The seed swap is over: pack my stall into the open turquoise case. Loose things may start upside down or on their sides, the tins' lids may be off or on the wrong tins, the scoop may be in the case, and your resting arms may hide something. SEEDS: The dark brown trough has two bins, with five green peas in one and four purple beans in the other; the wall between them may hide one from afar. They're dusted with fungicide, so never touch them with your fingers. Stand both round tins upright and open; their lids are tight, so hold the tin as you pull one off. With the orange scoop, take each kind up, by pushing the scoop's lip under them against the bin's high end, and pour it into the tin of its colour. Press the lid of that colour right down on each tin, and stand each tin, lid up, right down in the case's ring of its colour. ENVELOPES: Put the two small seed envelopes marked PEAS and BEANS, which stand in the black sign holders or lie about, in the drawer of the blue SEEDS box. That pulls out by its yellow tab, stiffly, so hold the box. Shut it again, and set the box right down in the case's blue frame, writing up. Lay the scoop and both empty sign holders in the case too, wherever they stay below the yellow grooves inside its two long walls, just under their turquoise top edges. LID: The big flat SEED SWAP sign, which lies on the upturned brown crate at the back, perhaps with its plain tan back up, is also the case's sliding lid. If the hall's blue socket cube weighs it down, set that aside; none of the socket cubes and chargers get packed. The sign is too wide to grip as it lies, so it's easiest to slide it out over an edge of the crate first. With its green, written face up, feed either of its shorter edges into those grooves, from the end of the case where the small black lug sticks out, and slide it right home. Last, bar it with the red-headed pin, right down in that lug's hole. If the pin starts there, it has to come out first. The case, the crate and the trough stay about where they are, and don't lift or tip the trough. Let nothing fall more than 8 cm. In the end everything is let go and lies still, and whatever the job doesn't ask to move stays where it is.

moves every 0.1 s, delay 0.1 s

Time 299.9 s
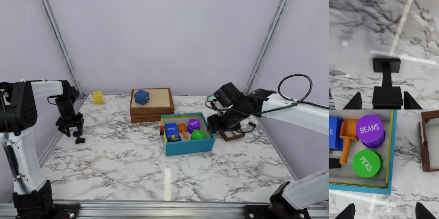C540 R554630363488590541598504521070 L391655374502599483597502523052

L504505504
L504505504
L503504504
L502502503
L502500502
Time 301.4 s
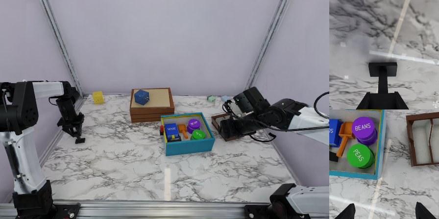C540 R564624356483583553597505523070 L391656375504599484598500522029

R498501506502498498500 L500489494
R498501505 L500479497499500500490
R498500504 L500470502501500501490
R499500504 L507463509511499502504
R499500503 L515461512519499502500
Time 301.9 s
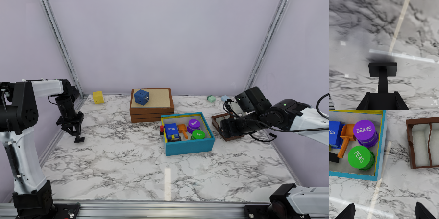C540 R564624357483583553597504524070 L391652376504599484598500522029

L527462507521498503500
L537463508523497503500
L542468509522496502500
L530479509516495501500
L528482509514494501500
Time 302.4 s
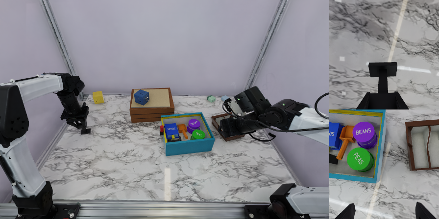C540 R564624358484582554597503524070 L405641376503600505598497519029

L530483509514494502500
L536481508515494502500
L543479507516495502500
L544478509517495501500
L540479510517494501500
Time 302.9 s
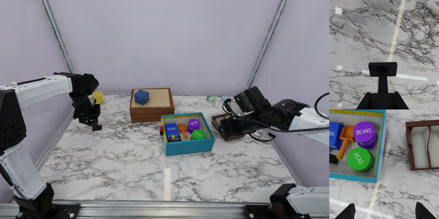C540 R564624358483582554597503525070 L420637377500599517598497518029

L540480511516494500490
L540479512517493500490
L541477513517493500504
L543475516518494499500
L545475519518494499500
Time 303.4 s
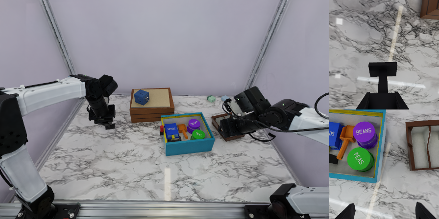C540 R564624358483582554597503525070 L439633377498596529598496517029

L544479519517494499490
L545484518516494500490
L545485517516494500504
L545483518517494500500
L545482518517494499500
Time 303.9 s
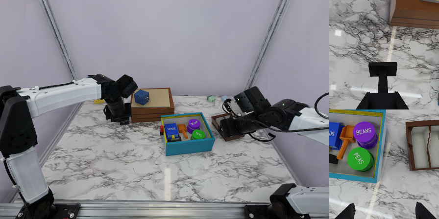C540 R564624358483582554597503525070 L455631378497592539599497516029

L545482518517494499490
L544482518517494499490
L545483517517495499504
L545484516517495499500
L544485514517495499500
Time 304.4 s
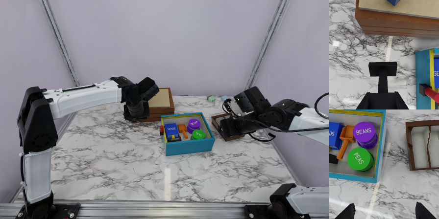C540 R564624358483582554597503525070 L473629381496586551599495515029

L544485514518495499490
L543486513518495499490
L544486513518495500504
L530486512515495499500
L529487512516495499500
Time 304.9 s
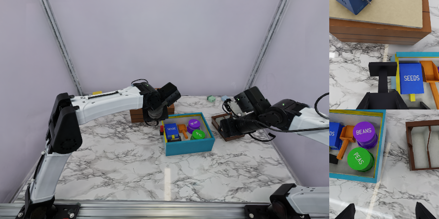C540 R564624358483582554597503525070 L493629383497577563599493513029

L528489511517495499490
L537487513520495498490
L531488512518495498504
L528492509519496498500
L523492509520496497500
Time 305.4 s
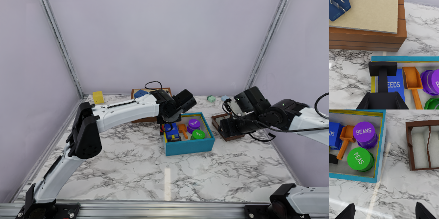C540 R564624358483582554597503525070 L504631384496569572599494512029

L521490511521495496490
L519493512520496496490
L512500509516496498504
L506502507512497500500
L502501506510497500500
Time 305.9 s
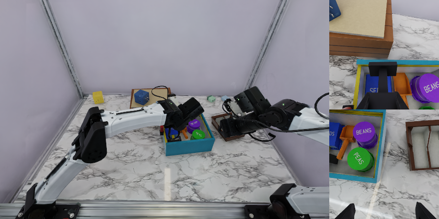C540 R564624358483582554597503525070 L510632385496558581599490512029

L502500506509497500490
L501502504508497500490
L501501503507498500504
L501501502507498501500
L501498502506498500500
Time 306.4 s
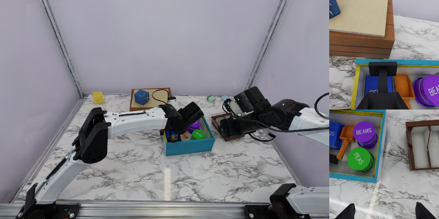C540 R564624358483582554597503525070 L509636386495556582599491513029

L502492503507498499490
L502492503506498499490
L501493504506498500504
L500493503506498500500
L501494503505498500500
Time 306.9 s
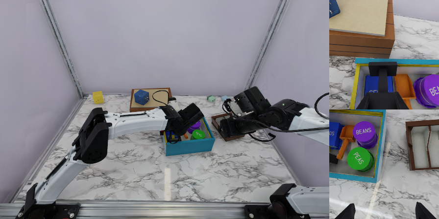C540 R564624358484582554597503525070 L510635386494554584599490513029

L501496502504499500490
hold
L500500501501500500504
hold
L499502500
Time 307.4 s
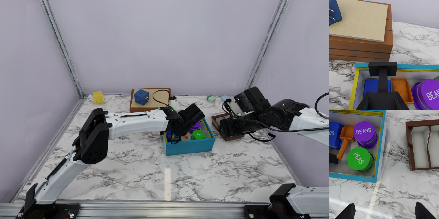C540 R564624358484582554597503525070 L510634387494551586599490514029

L499501500499500500490
hold
L499500500499500500504
L499504499
L499509499498500502500
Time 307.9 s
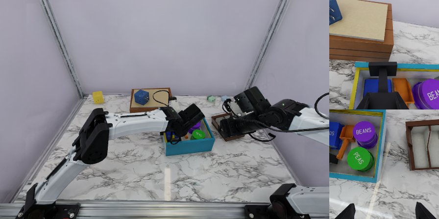C540 R564624358484582554597503525070 L510634387493551586599490514029

L500516498497500503490
L500522499497500504490
L500529499497500505504
L500530499496500506500
L500528499497500505490
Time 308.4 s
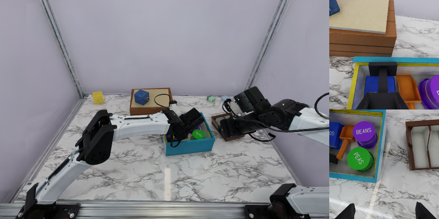C540 R564624358484582554597503525070 L510643387490553584599496514030

L501526499497500505490
L501515499498500503504
L502505499
L502500499499501499490
L502500499
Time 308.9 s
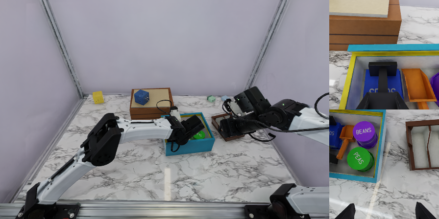C540 R564624358484582554597503525070 L509649387488553584599500514030

L502500499498501499514
L502500499498500499511
L502500499498501499509
hold
hold
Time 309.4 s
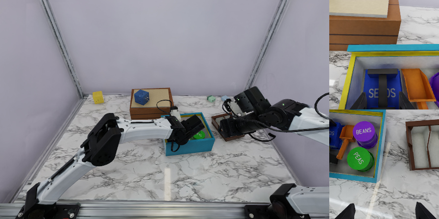C540 R564624358484582554597503525070 L510649387488554584599500514040

hold
R498499500500498501500
R497499500500497501500
R493492501503490504471 L500498500
R490485503506482506471 L500498500
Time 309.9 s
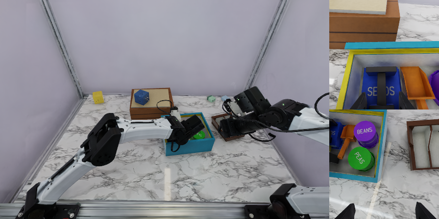C540 R563624358482583553596504526060 L510649386489555583599500513040

R485479508509477509481 L497488499
R480475513512474511500 L494479498
R474478515513474511500 L491465499496502501500
R470481516513474511500 L489450500493505501500
R470484516513476510500 L490438501492507501500
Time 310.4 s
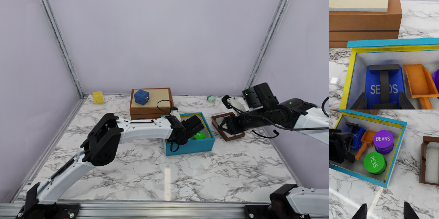C540 R557619360459575552585511552041 L509647385490559580599504510040

R470489517512478509500 L485431507492509498540
R470493518511479508500 L478434515493509497540
R470493519511480509500 L472442519492510498535
R476492516510485507500 L477458516494508498511
R475493515510485508500 L476466515495510499506
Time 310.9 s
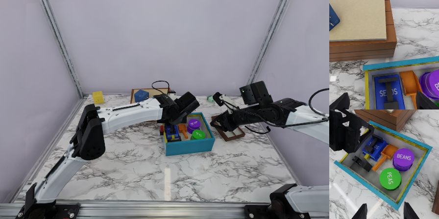C540 R548619364443568546571513569041 L503627390498566575600501501088

R474494515510484508500 L475468514496511498500
R470497517510482508500 L470465517497513498500
R476498514508485507500 L475466518499510496500
R475498514508485507500 L474467521501510495500
R474496514509485508500 L474472521501511495500
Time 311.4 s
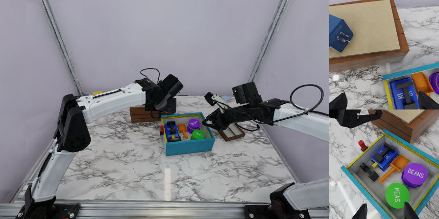C540 R541621367434563540561514578041 L494620395505570571600501492089

R470498516510483508500 L469478521500513496500
R475496514509486508500 L475477520502511495500
R473494513510485508500 L473476522504511495500
R471492513510484509500 L474477522505513494500
R467495514510482509500 L470480523505514495500
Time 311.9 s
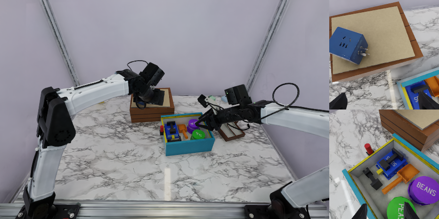C540 R534627371426559532549514586041 L482617402513573567598501481089

R471493513509485508500 L474480522505512495500
R469489514511484510500 L474481525507513495500
R468487514512483511500 L476485525508516495500
R465489516512481512500 L473489526509518495500
R471489512511484510500 L480487522509515495500
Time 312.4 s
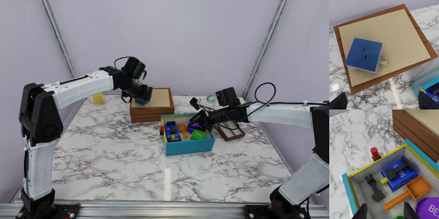C540 R525633374418554520533515593041 L466619411522573564595500468089

R469492511512481511500 L485493522511517495500
R468492511513480512500 L493499519513519495500
R468492512512480512500 L496501515512518495500
R470496509511480511500 L497494514511513495500
R473494505511480511500 L502481511511508495500
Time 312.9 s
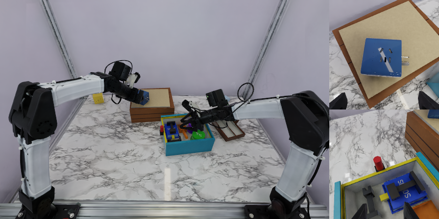C540 R517638377413548509517513598041 L461625416531572562589500455089

R475492505511480512500 L506478508510506495500
R479491504510483511500 L506482504508504495500
R483492502509485510500 L504483503507503496500
R485492502508487509500 L503484503507503496500
R486491502508487509500 L502485503506502496500
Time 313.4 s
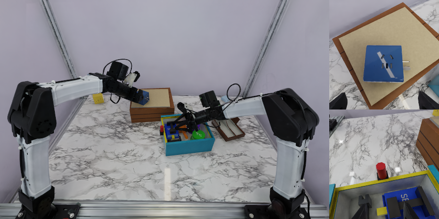C540 R511641378409542497500508600041 L462623417536568564587500451089

R486493503508488509500 L501486502505501497500
R488494502507488508500 L500489503503500498500
R488495501506488508500 L498495502
R489493501505490507500 L498502501
R492492499504492506500 L498503501
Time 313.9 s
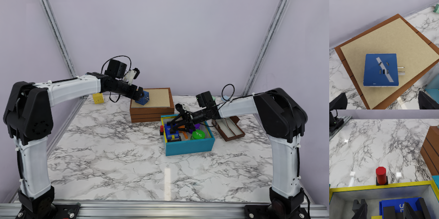C540 R508642380408538492492503600041 L463619418538564567587500450089

R495492498502494505500 L498503501
R496491498502495505500 L499503500
R496492499501495504500 L499503500
R496492499501495504500 L500503500
R496493500501496503500 L500503500
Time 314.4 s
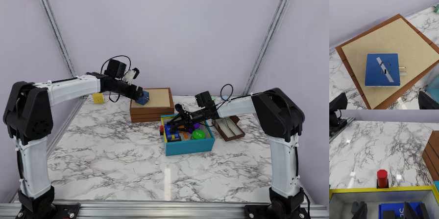C540 R507641379407536489489501599041 L463619418538564567587500450089

R498496499500498502500 L500503500
L500502500
L500503500
L500502500
L500502500
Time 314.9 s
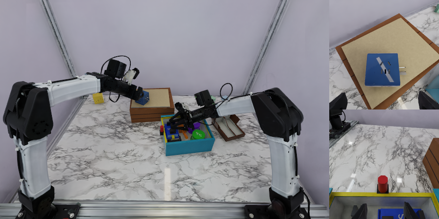C540 R507639379407534487486500599041 L462619418538564567587500450089

hold
hold
R500502500
hold
hold
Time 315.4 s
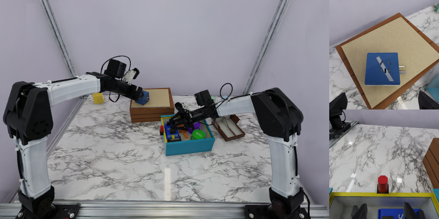C540 R507639379407534487486500599041 L462619418538564567587500450089

L500503501
L500503501
R491505500 L505509507500500500500
R483507499501501500500 L508513513501501500500
R478508499 L511516516
R479506502 L511513515
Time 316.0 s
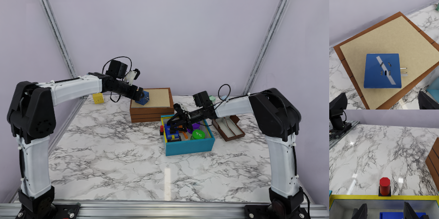C540 R503642377407534485484501599041 L463624420537566565587500450089

R484504505502502501500 L511506513503501498500
R488502508503503501500 L510499512505501498500
R490500508503503501500 L510496511505501498500
R489498507503503500500 L510497510504501498500
R489497506503503500500 L510499510504501498500
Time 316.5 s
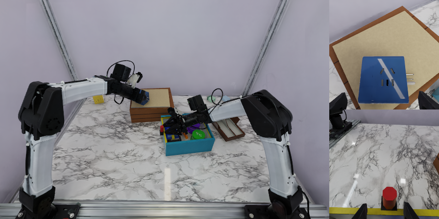C540 R498645376407534484484503599041 L465628423537566565587500450089

R489498507503502500500 L510500509503501498500
R490498508503503501500 L510500507503501499500
R493496510504503501500 L509497506503501499500
R495494510504503501500 L508495504503501498500
R497493510504503501500 L507495502503501498500
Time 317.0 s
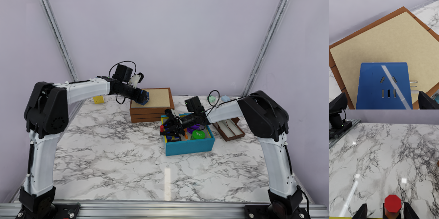C540 R496646375407534484484504599041 L466629425537566565587500450089

R497493509504502501500 L507496501503501499500
R497493509504502501500 L507496501503501499500
R497493509504502501500 L507496501503501499500
R498493508504502501500 L505496502502501499500
R499495506503502501500 L503498501
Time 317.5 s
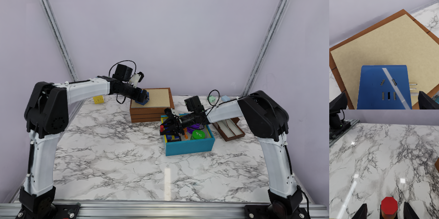C540 R495645376407534485485502599041 L466628426538565566587500450089

R500497504 L502499500
R500498502
hold
hold
hold
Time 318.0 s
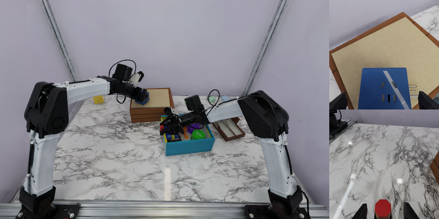C540 R495645377407534487486500599041 L467628426538564567587500450089

hold
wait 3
R501499499500500500467 L500501500500500500460
R501500500500500500467 L500501500500500500460
R501500499500500500480 L500501500500500500473
R501500500500500500494 L500501500500500500490
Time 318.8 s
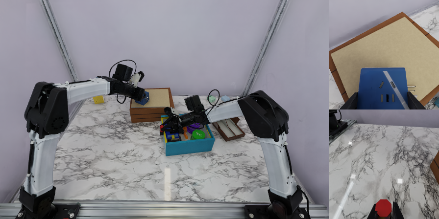C540 R495645377407534487486500599015 L467628426538564567587500450058

R501500500500500500494 L500501500500500500490
R500499500500500500494 L500501500500500500490
R500495500501500500490 L499498498499500501490
R501491500502500501490 L497496496497500501490
R501483500503500502490 L498481498499500501490
R501476500505500503490 L499466500500500500490
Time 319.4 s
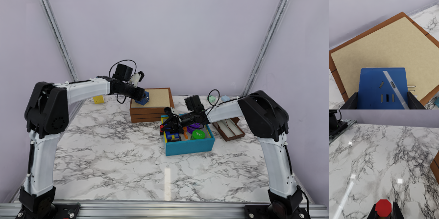C540 R495645377407534487486500599015 L467628426538565566587500450058

R501472500505500503490 L500467501
R501470500506500503490 L499475500
R501471500506500503490 L498490497
R501474500506500503490 L497498495
R501475500505500503490 L498497496
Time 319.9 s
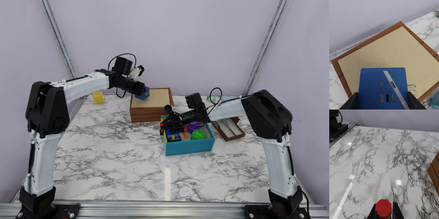C540 R495640377406533488486498599015 L467621427538564566587500450058

R501476500505500503490 L498495498
R501480500505500503490 L498494498
R500483500504500502490 L499493499
R501486500504500502490 L499493500
R501487500503500502490 L499492500
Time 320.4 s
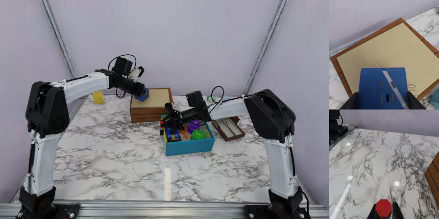C540 R495637377406532488486496599015 L467621426538566565587500450058

R501487500503500502490 L499492500
R501487500503500502490 L500492500
R501488500503500502490 L500493500
R501491500 L500493500
R501497500 L500493500
R501503500 L500493500
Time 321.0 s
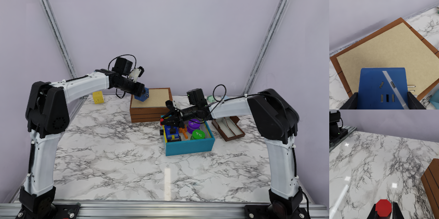C540 R495633377405530490487492599015 L467621426538566565587500450058

R501505500 L500493500
R501505500 L500493500
R501505499 L500494500
R500505499 L500495500
R500505499 L500497500
